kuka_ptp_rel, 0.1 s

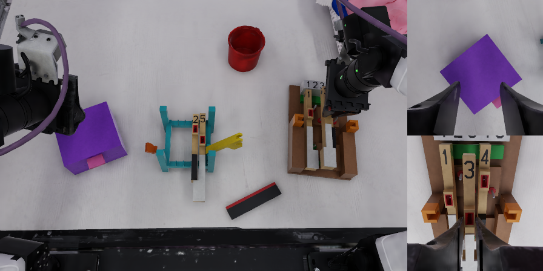R joints 7 90 65 -45 6 14, 317 -275 94, 32 -5 -95, -13 -99 1, 13. L joints -10 59 48 -35 3 4, 279 254 169, 67 -17 -72, -25 -97 0, 50. Camera -3 6 699, 40 -1 -92, -1 -100 1

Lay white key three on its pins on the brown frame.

R: PTP_REL {A1 -0.04, A2 0.23, A3 0.25, A4 -0.22, A5 -0.11, A6 0.14}
R: GRIP(0.0)
L: GRIP(49.6)
